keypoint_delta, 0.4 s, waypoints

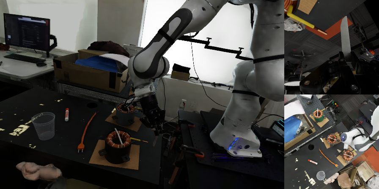R 138 400 469, 43 77 -47, 80 -8 59, 19. Camera 572, 7 44 90, 99 -16 0

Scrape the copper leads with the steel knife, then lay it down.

R458510521515481489484487466
